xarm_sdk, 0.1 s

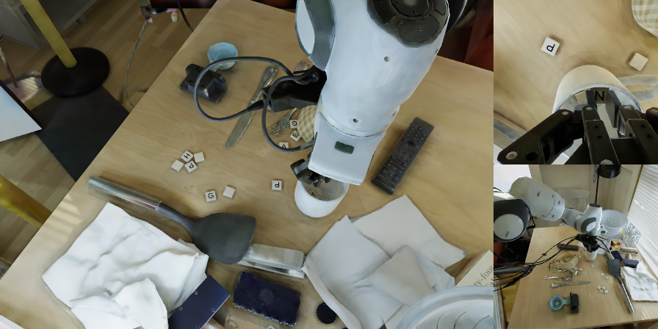R 709 127 78, -3 -1 -100, -43 90 0, 17. Camera 961 -1 596, -47 0 -88, 0 100 0
arm.set_servo_cartesian([709.0, 127.3, 78.4, 179.8, -1.6, -154.8])
arm.set_gripper_position(164)

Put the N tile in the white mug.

arm.set_servo_cartesian([719.9, 127.0, 73.1, 180.0, -0.6, -156.8])
arm.set_gripper_position(5)
